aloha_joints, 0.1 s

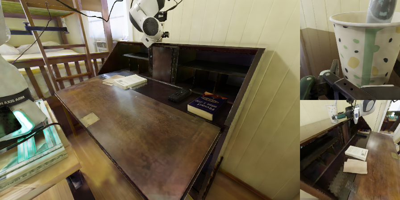R joints -23 26 13 -103 111 131 44, 800 -15 291, 81 58 -12, 58 -81 0, 84. Camera 86 -645 305, 62 62 -48, 71 -71 -1
[-0.401, 0.460, 0.231, -1.790, 1.944, 2.280, 0.762, 1.00]

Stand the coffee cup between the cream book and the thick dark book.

[-0.403, 0.435, 0.232, -1.802, 1.939, 2.283, 0.776, 1.00]
